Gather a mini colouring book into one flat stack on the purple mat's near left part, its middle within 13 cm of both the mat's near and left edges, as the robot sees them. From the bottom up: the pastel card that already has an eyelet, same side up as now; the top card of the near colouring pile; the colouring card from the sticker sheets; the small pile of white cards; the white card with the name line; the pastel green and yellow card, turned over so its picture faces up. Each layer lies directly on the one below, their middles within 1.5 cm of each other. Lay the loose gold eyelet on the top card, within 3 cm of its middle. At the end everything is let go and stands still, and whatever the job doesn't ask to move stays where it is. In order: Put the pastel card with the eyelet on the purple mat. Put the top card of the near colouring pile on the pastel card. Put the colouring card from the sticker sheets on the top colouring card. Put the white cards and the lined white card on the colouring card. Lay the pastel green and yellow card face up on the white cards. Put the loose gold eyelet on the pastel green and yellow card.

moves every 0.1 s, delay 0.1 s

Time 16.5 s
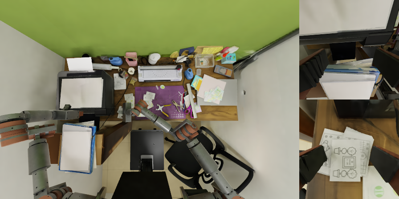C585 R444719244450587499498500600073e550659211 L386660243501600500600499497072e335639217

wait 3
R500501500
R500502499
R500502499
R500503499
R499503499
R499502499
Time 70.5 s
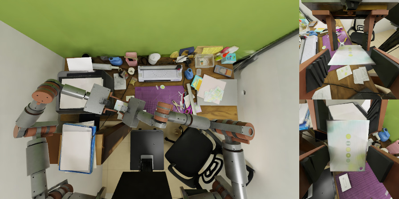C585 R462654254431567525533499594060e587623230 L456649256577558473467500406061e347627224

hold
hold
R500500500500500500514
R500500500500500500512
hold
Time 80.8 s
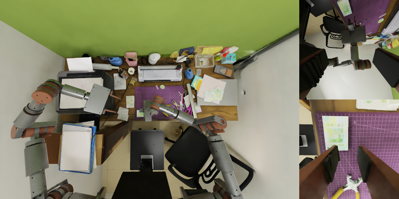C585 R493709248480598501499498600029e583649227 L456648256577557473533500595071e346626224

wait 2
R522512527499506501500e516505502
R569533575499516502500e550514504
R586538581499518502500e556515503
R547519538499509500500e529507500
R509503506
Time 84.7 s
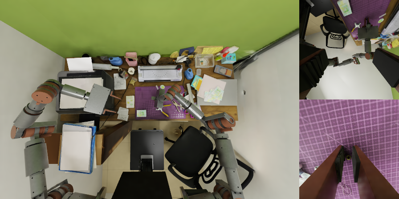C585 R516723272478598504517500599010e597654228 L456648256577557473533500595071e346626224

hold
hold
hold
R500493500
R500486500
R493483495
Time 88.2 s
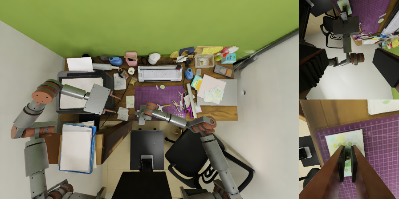C585 R483720241478598504517500599008e574655224 L456648256577557473533500595071e346626224

hold
hold
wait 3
R500501500500500500512
R500501500500500500512
hold
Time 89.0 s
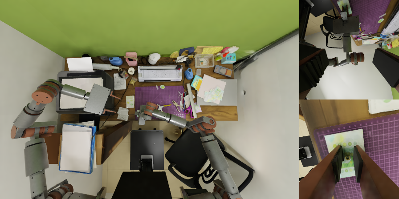C585 R483720241478598504517500599016e574655224 L456648256577557473533500595071e346626224

hold
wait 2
R500492500
R500484500
R512470500
R525458500
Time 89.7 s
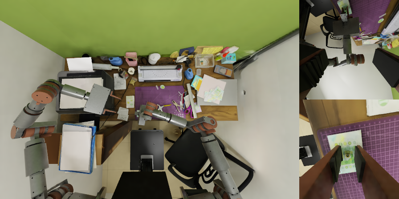C585 R484716241479598503516500599020e575653225 L456648256577557473533500595071e346626224

R531457503
R533459503
R519477502
R504495502
hold
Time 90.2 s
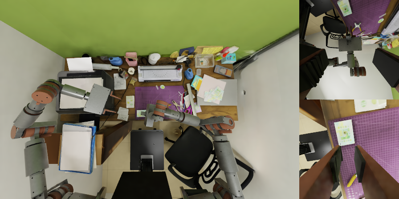C585 R497698242478598504516500599020e587645229 L456648256577557473533500595071e346626224

hold
hold
hold
hold
hold
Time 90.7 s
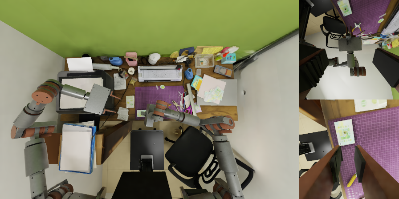C585 R497698242478598504516500599020e587645229 L456648256577557473533500595071e346626224

hold
hold
hold
hold
hold
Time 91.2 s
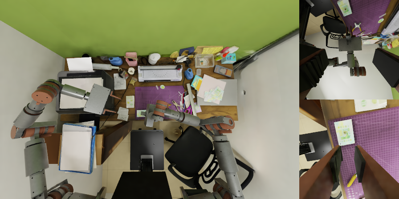C585 R497698242478598504517500599020e587645229 L456648256577557473533500595071e346626224

hold
hold
hold
hold
hold
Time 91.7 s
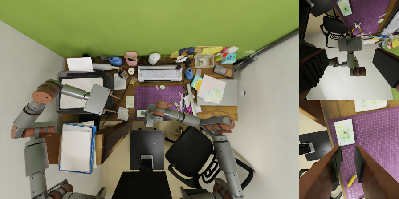C585 R497698242478598504517500599020e587645229 L456648256577557473533500595071e346626224

done
